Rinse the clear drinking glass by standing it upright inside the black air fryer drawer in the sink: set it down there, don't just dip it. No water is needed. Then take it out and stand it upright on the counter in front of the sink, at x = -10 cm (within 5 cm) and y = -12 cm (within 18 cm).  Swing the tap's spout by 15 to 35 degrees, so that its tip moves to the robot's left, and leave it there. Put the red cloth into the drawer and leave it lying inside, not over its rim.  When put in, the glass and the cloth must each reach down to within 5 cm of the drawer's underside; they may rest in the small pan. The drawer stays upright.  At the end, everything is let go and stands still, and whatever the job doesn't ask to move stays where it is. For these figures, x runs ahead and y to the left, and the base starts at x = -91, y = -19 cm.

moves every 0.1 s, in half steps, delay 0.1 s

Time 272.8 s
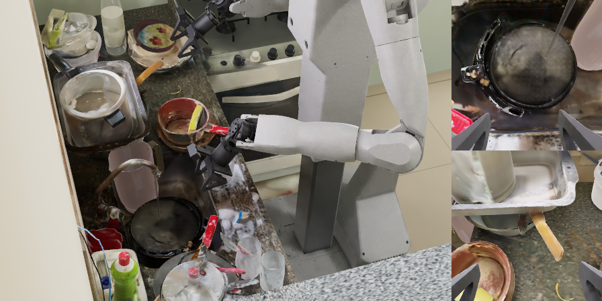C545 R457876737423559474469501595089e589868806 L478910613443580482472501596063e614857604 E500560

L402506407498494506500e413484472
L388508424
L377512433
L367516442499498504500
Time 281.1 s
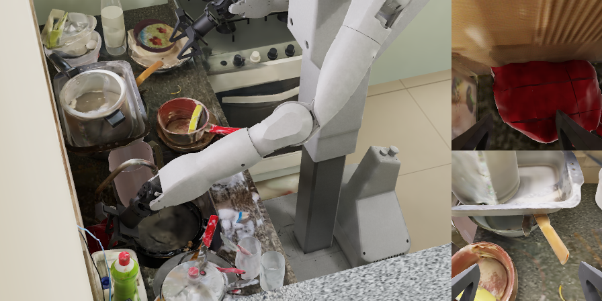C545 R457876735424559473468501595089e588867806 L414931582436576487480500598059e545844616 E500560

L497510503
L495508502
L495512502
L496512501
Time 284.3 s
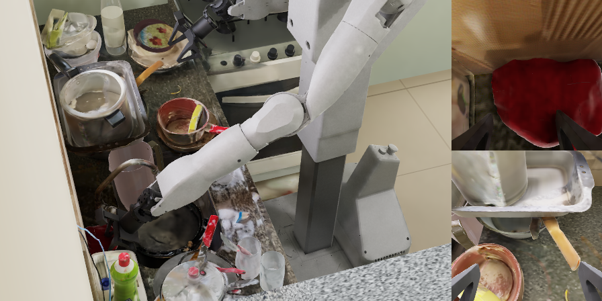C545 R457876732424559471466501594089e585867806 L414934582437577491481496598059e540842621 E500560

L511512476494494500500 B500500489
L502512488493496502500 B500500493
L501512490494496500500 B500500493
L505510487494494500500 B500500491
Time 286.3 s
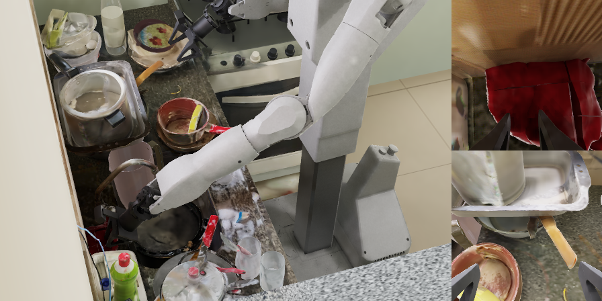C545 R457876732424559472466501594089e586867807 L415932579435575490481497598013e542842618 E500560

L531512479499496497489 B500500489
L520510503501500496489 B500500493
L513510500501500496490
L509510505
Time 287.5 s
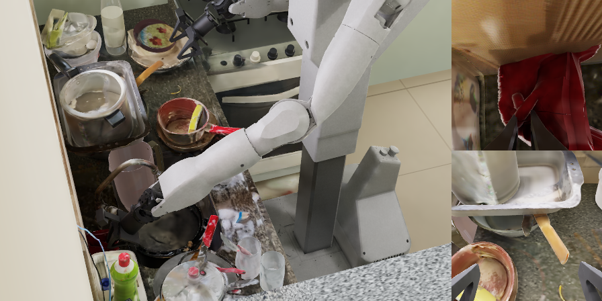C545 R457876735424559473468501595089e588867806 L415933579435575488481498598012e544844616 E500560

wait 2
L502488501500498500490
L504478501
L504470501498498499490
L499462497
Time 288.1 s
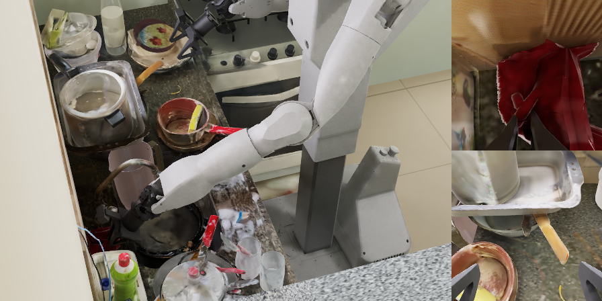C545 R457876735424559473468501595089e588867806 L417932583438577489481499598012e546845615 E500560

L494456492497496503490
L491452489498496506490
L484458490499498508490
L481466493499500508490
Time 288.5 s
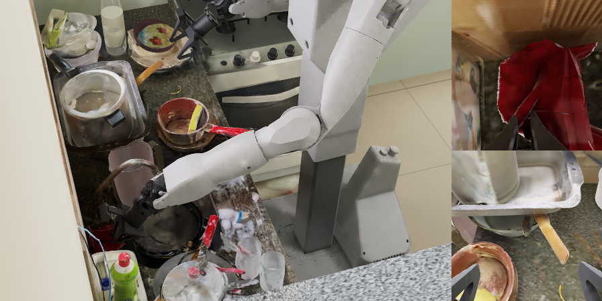C545 R457876735424559473468501595089e588867806 L420930582440579486478501598011e550846613 E500560

L481472493499500508490
L479470493499500508490
L479470493497500508490
L479470493499500508490
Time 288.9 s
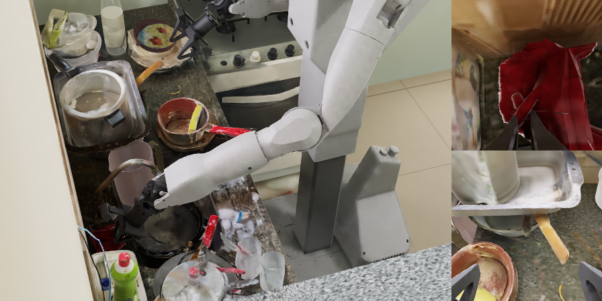C545 R457876735424559473468501595089e588867806 L420930582440579486478501598011e551846612 E500560

L481474493
L487480495
L494490498
hold
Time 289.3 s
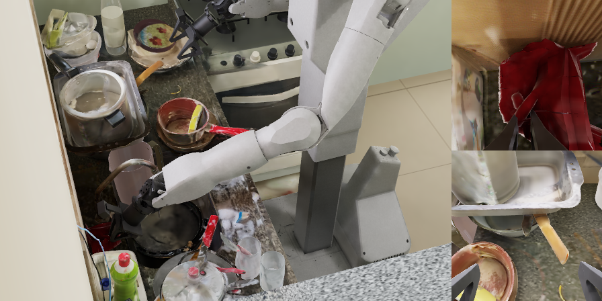C545 R457876735424559473468501595089e588867806 L417927581437577486479500598011e550846612 E500560

hold
hold
hold
hold
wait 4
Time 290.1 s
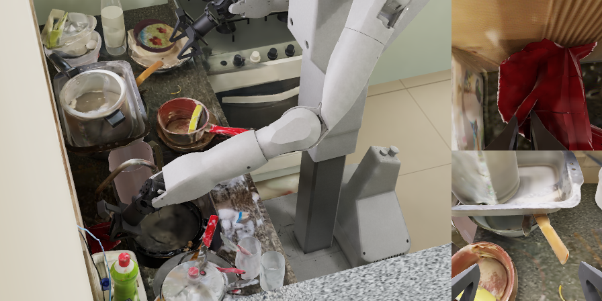C545 R457876735424559473468501595089e588867806 L417927581437577486479500598011e550846612 E500560

hold
hold
hold
hold
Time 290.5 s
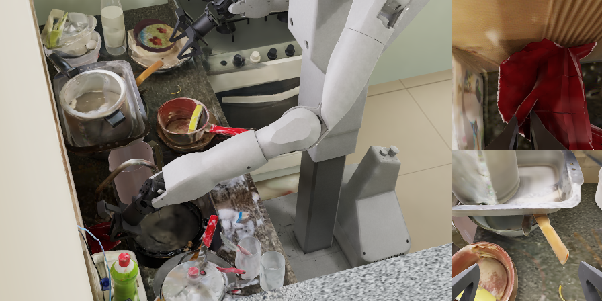C545 R457876735424559473468501595089e588867806 L417927581437577486479500598011e552846611 E500560

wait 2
L504470499
L510444497
L531430502500496500491
L556432504498492499491
L583460529499494497491
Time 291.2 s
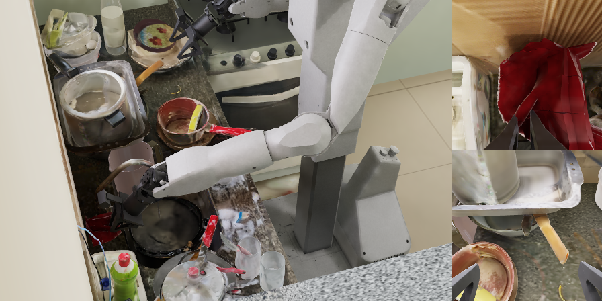C545 R457876735424559473468501595089e588867807 L420912582436575484475500597011e561848606 E500560

L605494546499494496491
L614524562502496494491
L617536572502496494491
L613536577502498494491
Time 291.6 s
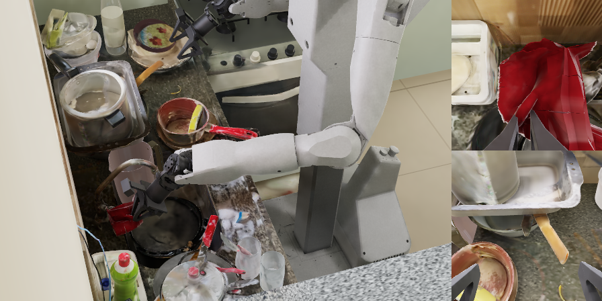C545 R457876735424559473468501595089e588867807 L440913591439577480471501596011e580854603 E500560

L614534575502496494491
L599550576504498493491
L582562568503498491491e557514513
L551580562505500487491e516514520
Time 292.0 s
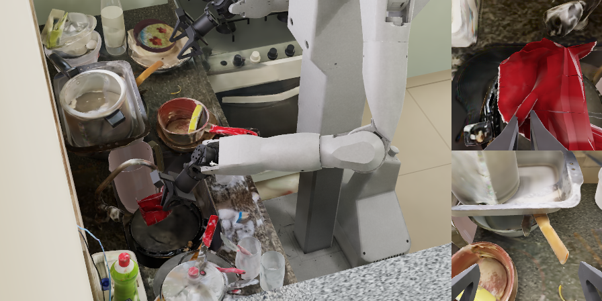C545 R457876735424559473468501595089e588867807 L458923605443580481468500595011e593859607 E500560

L524586553505500485491
L498588529505498487491
L486590523504500489491
L477584511503500491491
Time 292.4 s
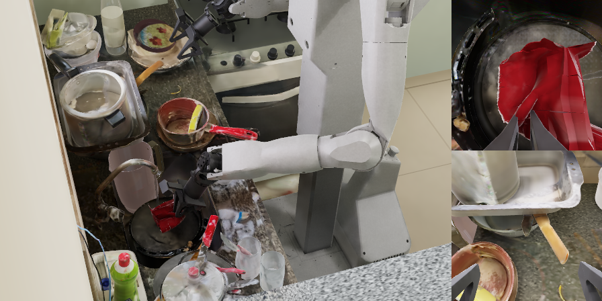C545 R457876735424559473468501595089e588867807 L461942613451586484468500595011e591862612 E500560

L474578502501500490491
L478558497500500494491
L482542498
L489534502
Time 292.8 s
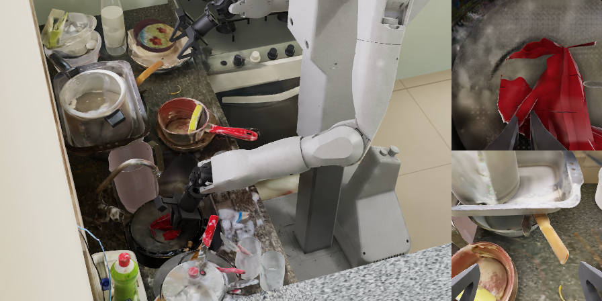C545 R457876735424559473468501595089e588867807 L458955613455588485468500595011e582864618 E500560

L496534499
L500522500
L499504502
hold
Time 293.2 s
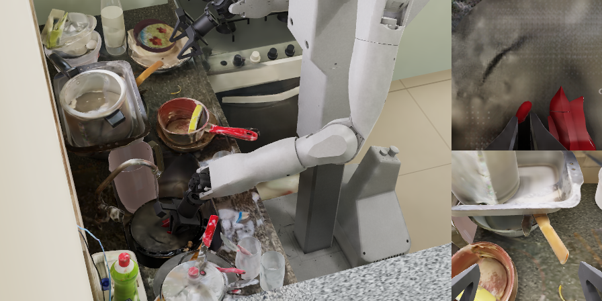C545 R457876735424559473468501595089e588867807 L458960613455588484468500595011e580864620 E500560

hold
hold
L500500500501500498540
L500498500501500498540
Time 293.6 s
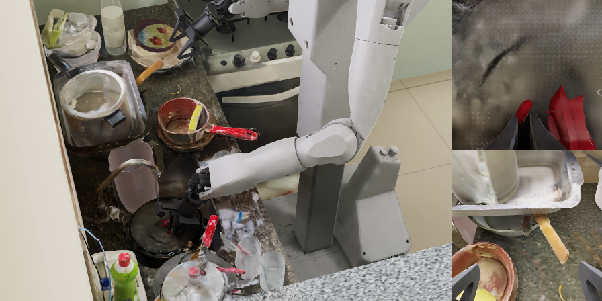C545 R457876735424559473468501595089e588867807 L458960613455588484468500595018e579864620 E500560

L500498500500500500538
L499498502500500500518
L500500500500500500505
hold
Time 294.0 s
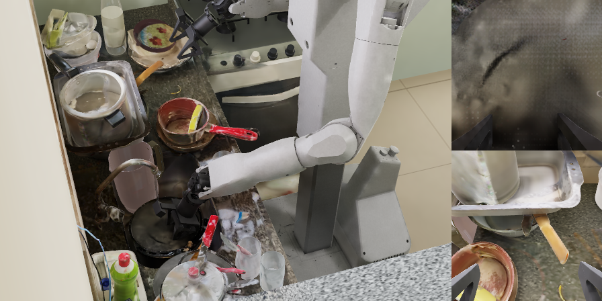C545 R457876735424559473468501595089e588867807 L458960613455588484468500595055e579864620 E500560

hold
hold
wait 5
L509482503
L517466506
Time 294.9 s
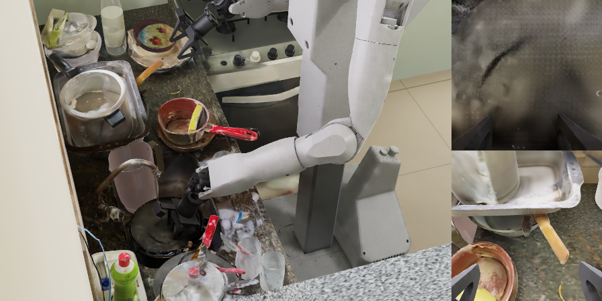C545 R457876735424559473468501595089e588867807 L458959613455588484468501595055e581864619 E500560

L522454510
L530456504
L530466500
L523472501
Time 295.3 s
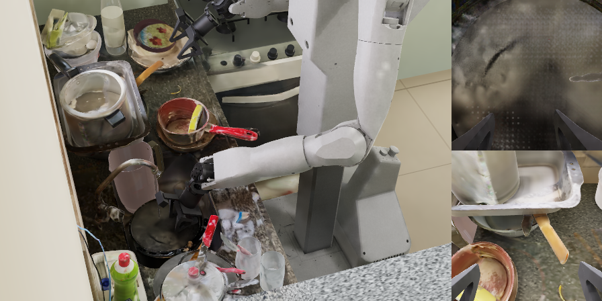C545 R457876735424559473468501595089e588867807 L461951615454588485468500595055e586864617 E500560

L515486501
L506494500
L504498499
L505498498
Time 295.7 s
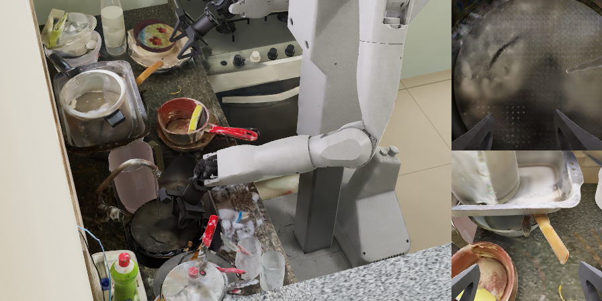C545 R457876735424559473468501595089e588867807 L462949616454588485469500595055e588864616 E500560

L505498498
L503498499
hold
hold
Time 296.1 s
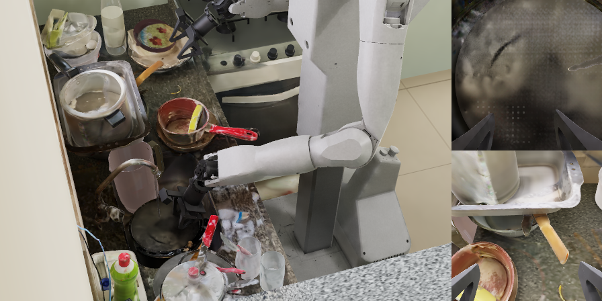C545 R457876735424559473468501595089e588867807 L463949616455588485468500595055e590864615 E500560

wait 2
L511468504496500511525
L521440507492500523525
L528408516488502534514
L533392520487500538500
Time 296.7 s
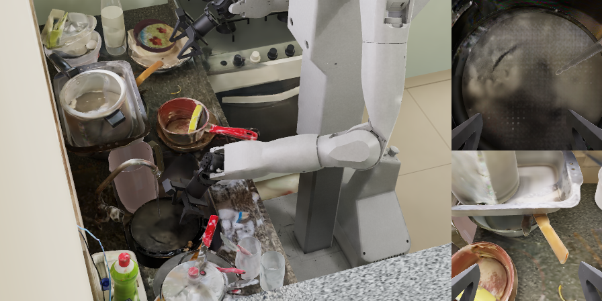C545 R457876735424559473468501595089e588867807 L464938618443580481468500595079e598863613 E500560

L520380528487500538500
L505378535488502536500
L493384533489502532500
L490390530492502531500
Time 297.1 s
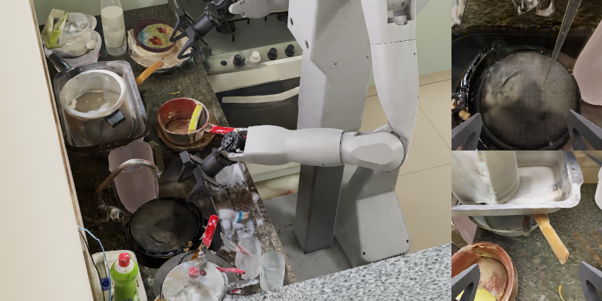C545 R457876735424559473468501595089e588867807 L467914623425561474468501595079e610861609 E500560

L495420521494500523500e521502512
L497444516495500515500e518506517
L503482510498500506500
L502498511
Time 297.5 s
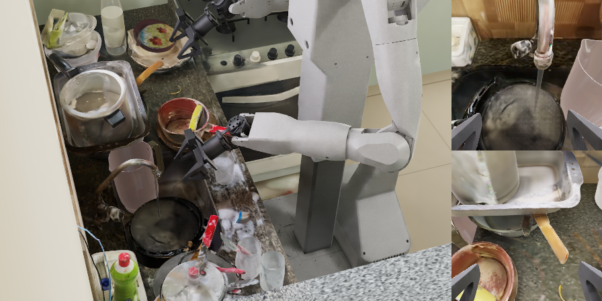C545 R457876735424559473468501595089e588867807 L465902625418550471468501595079e613861610 E500560

L500498506
L499496504
L499496504
L499496504
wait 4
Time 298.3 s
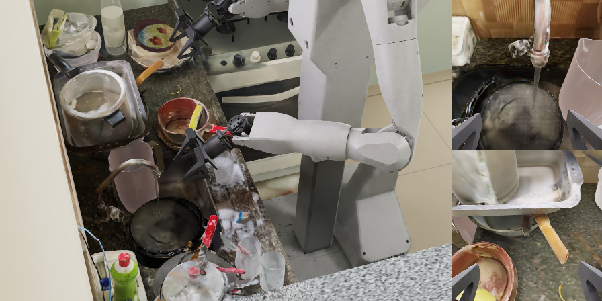C545 R457876735424559473468501595089e588867807 L465902626418550472468501595079e611862610 E500560

hold
L471498492
L444496485
L417492476
L406486472
L425488466
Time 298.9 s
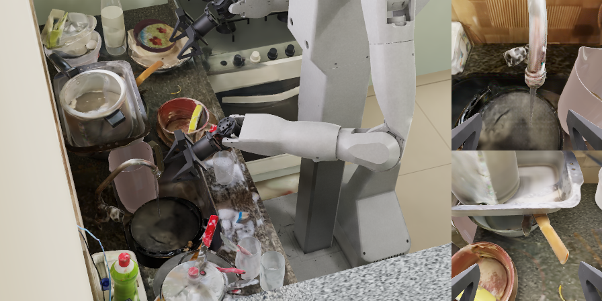C545 R457876735424559473468501595089e588867807 L453902623418550473469500595079e604863612 E500560

L448492461
L483500450
L505504436
L515504431e517486481
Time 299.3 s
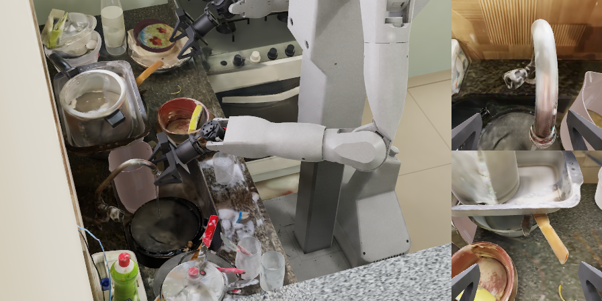C545 R457876735424559473468501595089e588867807 L446900617417549474470499595079e597862611 E500560

L514502429e517486481
L513506432
L506506432
L504504434
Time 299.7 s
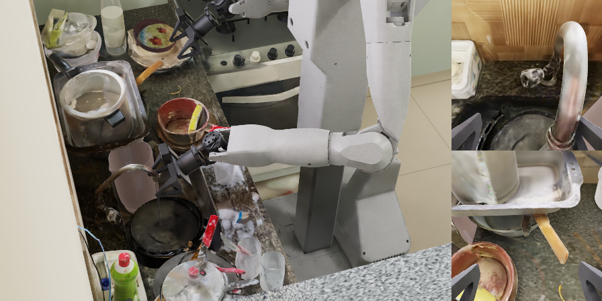C545 R457876735424559473468501595089e588867807 L447901606417549475471499596080e599860607 E500560

L502502439
L521496482
L542492521
L578484544
